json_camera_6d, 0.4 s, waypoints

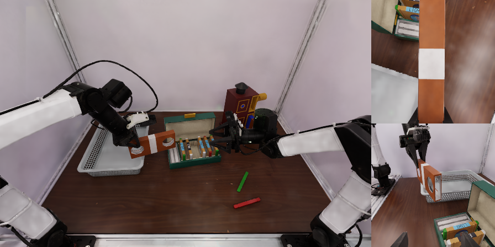R 101 52 652, -99 4 10, 6 -61 79, 55. L -175 68 626, 38 59 71, 36 62 -70, 21. Camera 659, 0 -77 -63
{"right": {"position": [0.101, 0.052, 0.652], "rotation": [-0.089, -0.789, -0.608, 0.057, -0.614, 0.787], "gripper": 0.055}, "left": {"position": [-0.175, 0.068, 0.626], "rotation": [0.854, -0.520, -0.019, 0.359, 0.615, -0.701], "gripper": 0.021}}

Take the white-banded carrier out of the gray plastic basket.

{"right": {"position": [0.051, 0.056, 0.637], "rotation": [-0.078, -0.774, -0.628, -0.142, -0.615, 0.776], "gripper": 0.055}, "left": {"position": [-0.148, 0.084, 0.613], "rotation": [0.895, -0.425, -0.139, 0.180, 0.627, -0.758], "gripper": 0.000}}
